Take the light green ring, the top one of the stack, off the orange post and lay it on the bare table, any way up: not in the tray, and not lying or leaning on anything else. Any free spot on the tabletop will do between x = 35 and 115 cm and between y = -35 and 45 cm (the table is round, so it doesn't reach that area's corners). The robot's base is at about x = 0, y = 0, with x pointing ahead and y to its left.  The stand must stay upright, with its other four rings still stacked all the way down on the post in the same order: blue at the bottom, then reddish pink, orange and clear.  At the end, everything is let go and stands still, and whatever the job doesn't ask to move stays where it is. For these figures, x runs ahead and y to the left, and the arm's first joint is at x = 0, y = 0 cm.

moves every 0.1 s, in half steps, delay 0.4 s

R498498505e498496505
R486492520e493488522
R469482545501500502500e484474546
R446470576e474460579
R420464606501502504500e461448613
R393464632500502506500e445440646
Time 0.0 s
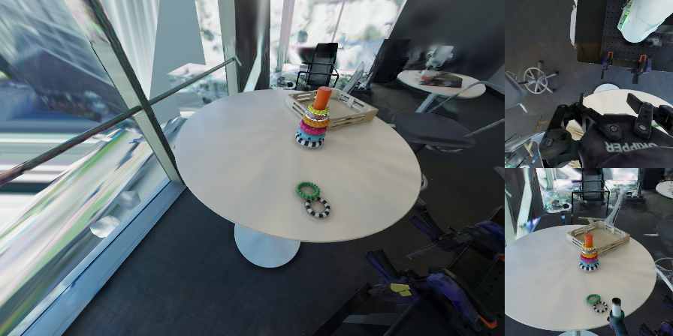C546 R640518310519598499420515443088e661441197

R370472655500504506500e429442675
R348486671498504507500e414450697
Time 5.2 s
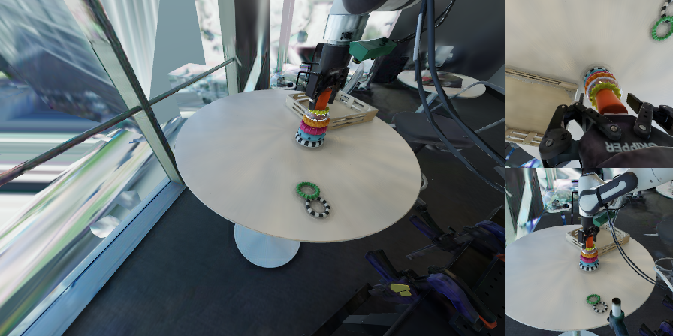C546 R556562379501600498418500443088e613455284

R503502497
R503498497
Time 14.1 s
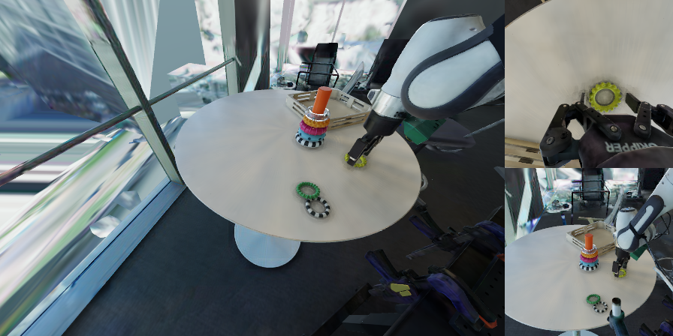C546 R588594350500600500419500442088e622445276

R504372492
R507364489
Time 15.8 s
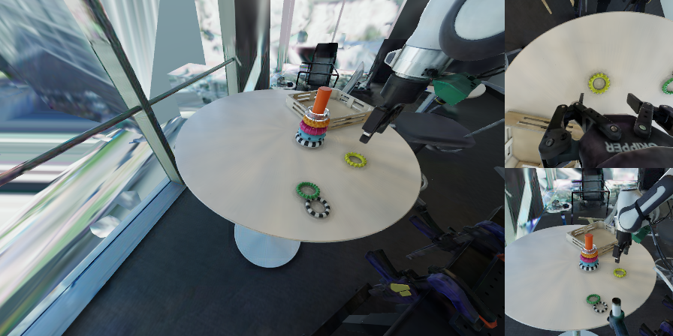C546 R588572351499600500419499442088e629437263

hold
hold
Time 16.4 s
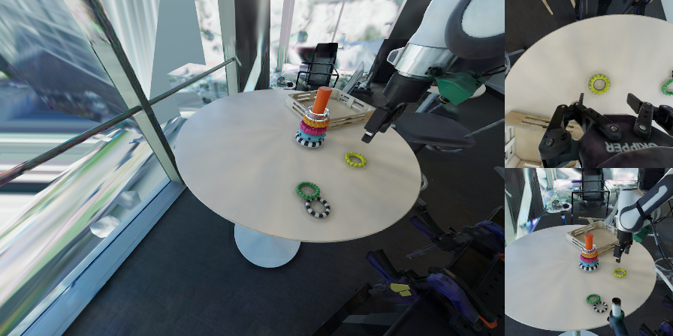C546 R589571350500600500419500442088e629437262

hold
hold
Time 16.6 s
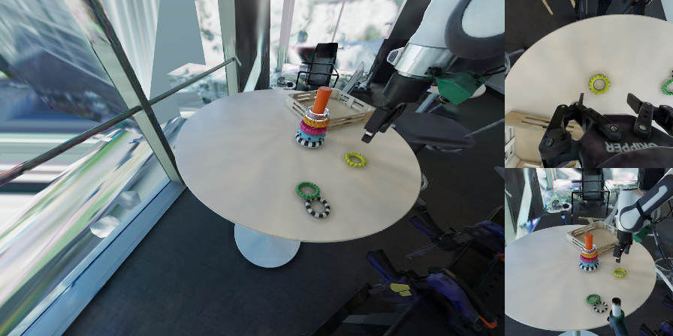C546 R589571350500600500419500442088e629437262

hold
hold
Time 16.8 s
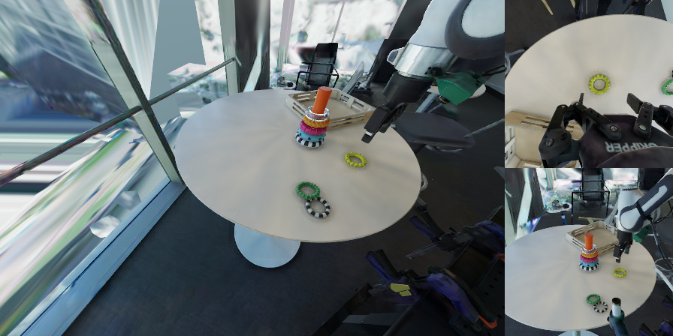C546 R589571350500600500419500442088e629437262

hold
hold
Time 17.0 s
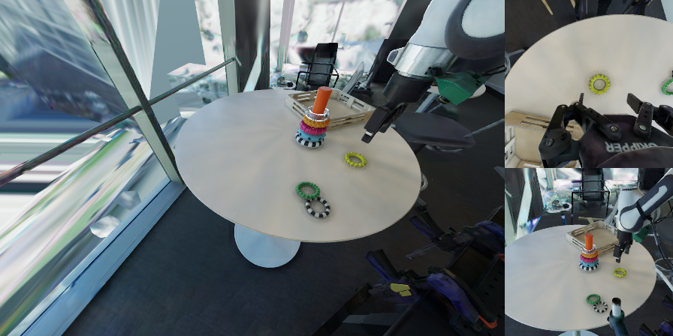C546 R589571350500600500419500442088e629437262

hold
hold
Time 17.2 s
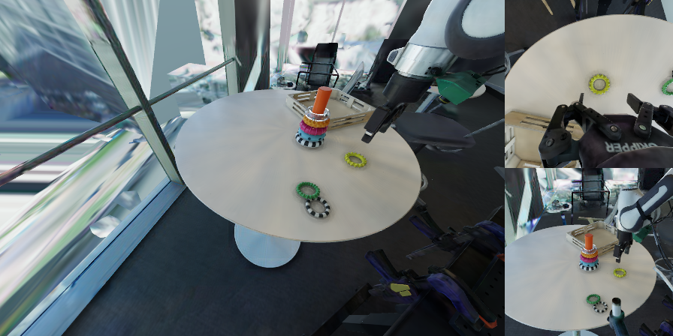C546 R589571350500600500419500442088e629437262

hold
hold
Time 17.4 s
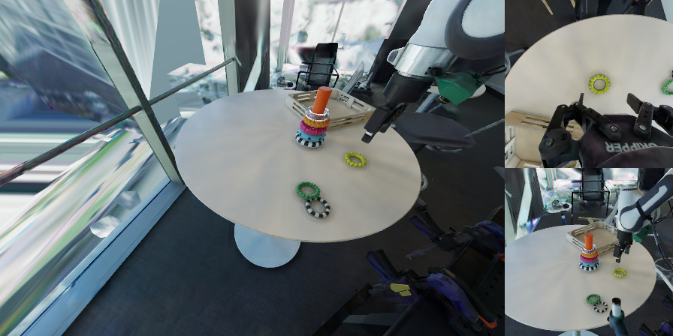C546 R589571350500600500419500442088e629437262

done
